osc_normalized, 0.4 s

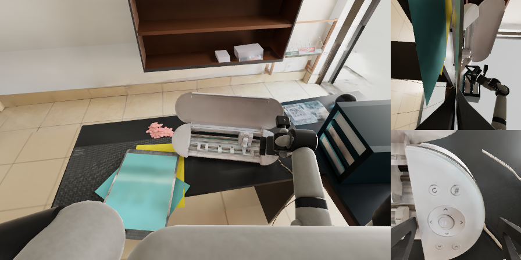R 531 -242 89, 55 -8 -83, -12 -99 1, 88. L 234 279 60, 83 -55 -8, 8 -3 100, 2. Base. Camera 66 58 687, 69 1 -73, 1 -100 -1

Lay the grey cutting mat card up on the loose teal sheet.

[0.040, -0.007, -0.066, 0.008, -0.001, 0.002, -1.00, 0.000, 0.000, 0.000, 0.000, 0.000, 0.000, 1.00, 0.000, 0.000, 0.000]
